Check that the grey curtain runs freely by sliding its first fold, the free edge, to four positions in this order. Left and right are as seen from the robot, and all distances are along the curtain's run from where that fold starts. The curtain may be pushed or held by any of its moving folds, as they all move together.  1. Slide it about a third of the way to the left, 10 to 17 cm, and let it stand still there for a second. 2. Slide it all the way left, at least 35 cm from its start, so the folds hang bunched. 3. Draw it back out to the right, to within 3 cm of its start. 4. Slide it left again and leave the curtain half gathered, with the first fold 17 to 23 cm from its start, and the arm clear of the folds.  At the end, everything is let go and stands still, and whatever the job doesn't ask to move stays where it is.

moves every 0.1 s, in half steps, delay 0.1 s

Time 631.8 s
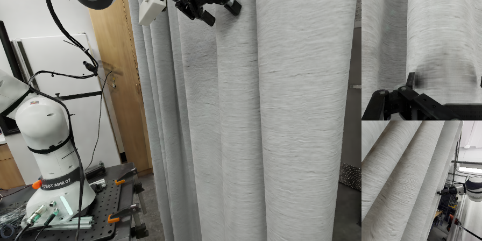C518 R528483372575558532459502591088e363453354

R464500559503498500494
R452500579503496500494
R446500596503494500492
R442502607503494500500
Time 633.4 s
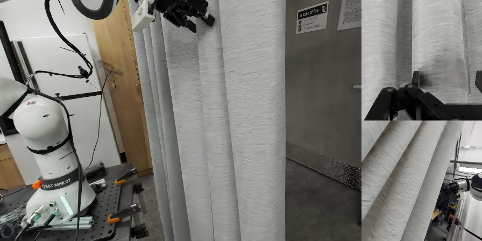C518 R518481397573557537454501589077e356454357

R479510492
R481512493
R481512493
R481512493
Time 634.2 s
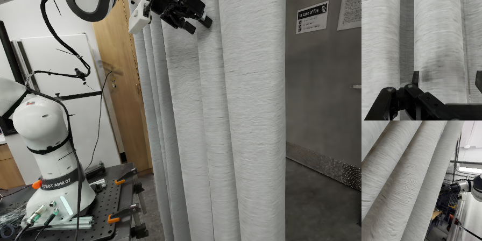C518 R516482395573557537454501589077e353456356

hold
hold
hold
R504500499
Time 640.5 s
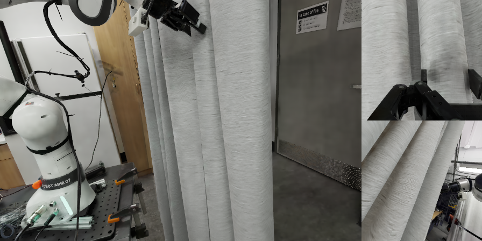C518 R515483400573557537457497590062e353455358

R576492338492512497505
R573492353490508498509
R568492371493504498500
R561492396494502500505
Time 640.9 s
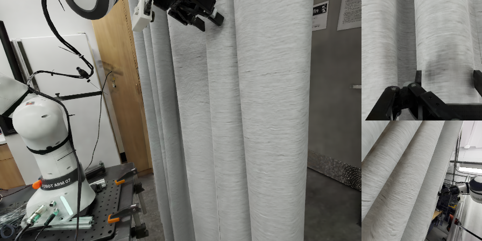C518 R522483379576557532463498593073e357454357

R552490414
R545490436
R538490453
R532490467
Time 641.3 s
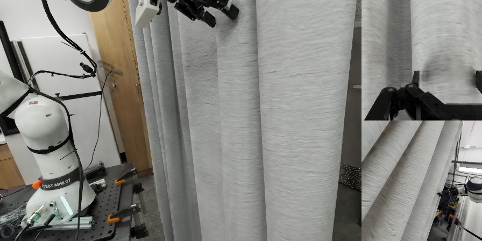C518 R526484369575558532462498593076e361454354

R531490465495502497500
R531490465495504497500
R531490465495504497500
R529490466496506498500
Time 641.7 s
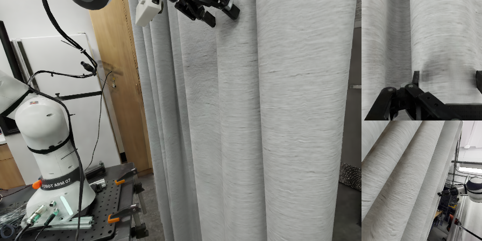C518 R527484369575558533461498592076e361454353

R529490466496506498500
R529490466496506498500
R529490466496506498500
R514490488496504498500
R498490510496502498500
R497490518496500498500
R497490524496496498500
R490496528
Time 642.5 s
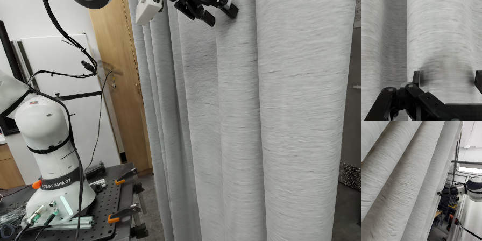C518 R527483372574558533460499592076e361454354

R482498540
R470498566497496497500
R460498585499494498500
R454498605499492496500
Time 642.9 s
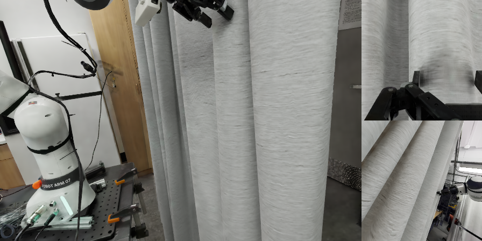C518 R525483377574559533459499591076e360454356

R447498613499492496500
R448498607499492496500
R448498596499492496500
R453498576500492497492
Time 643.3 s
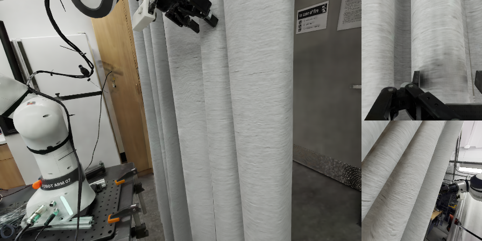C518 R519483394572559537455500589076e356454357

R455498561500492497492
R460498546500494497491
R464500537500494497500
R470500526
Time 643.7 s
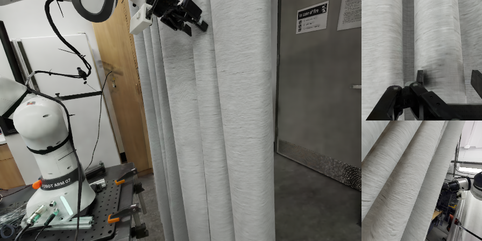C518 R514482405571558540451500587066e354455358

R473500518
R467500505
R459500496
R437498483500498497508
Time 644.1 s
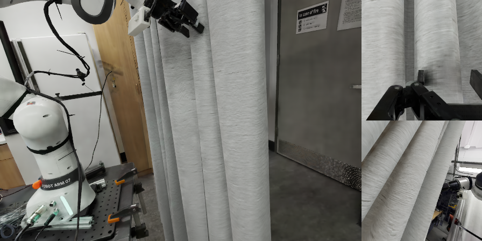C518 R512483408570558541450500586065e352456357

R420498472499498498508
R404498457499500498514
R396500442499500498507
R401500438499502498510
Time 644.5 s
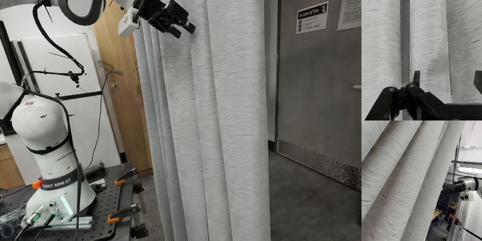C518 R504482407570558542449499586078e345461356

R409502442
R424504450497500497506
R439506455
R454506463
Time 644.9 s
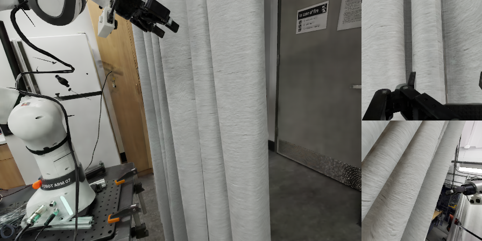C518 R493481400570557542449499586086e334470355

R467508468
R478508474
R485508476
R489508478
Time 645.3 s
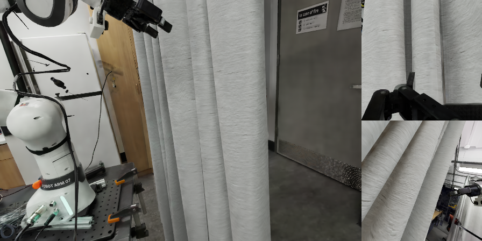C518 R489481398570557543449498586087e330474355

R490508477
R490508477
R490506477
R491504481
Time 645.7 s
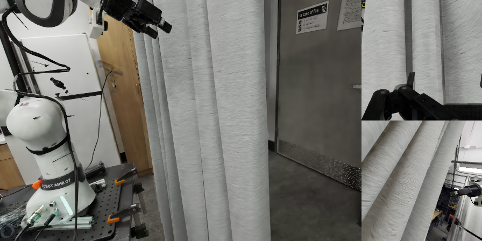C518 R489482397570557542449499586087e329474355

R492502488
R496502495
hold
hold
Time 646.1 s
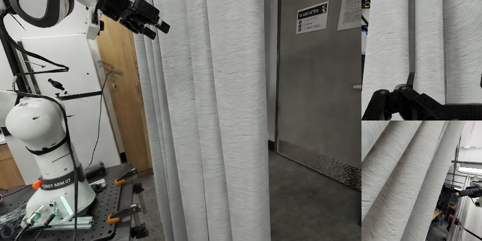C518 R488482395571557541449501586087e328475355

hold
hold
hold
hold
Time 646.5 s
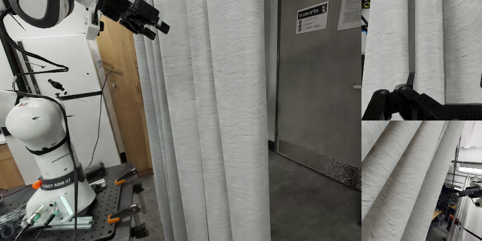C518 R488482395571557542449501586087e328476355

hold
hold
hold
hold
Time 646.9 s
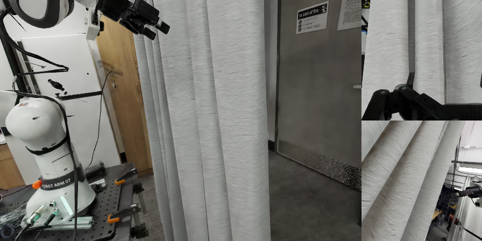C518 R488482395571557542449501586087e328476355

hold
hold
hold
hold
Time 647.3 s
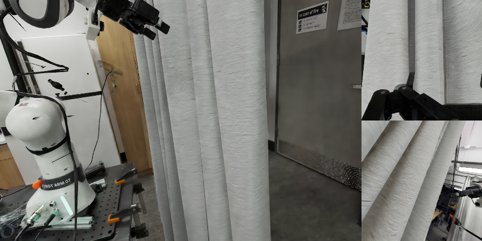C518 R488483395571557542449501586087e328476355

done
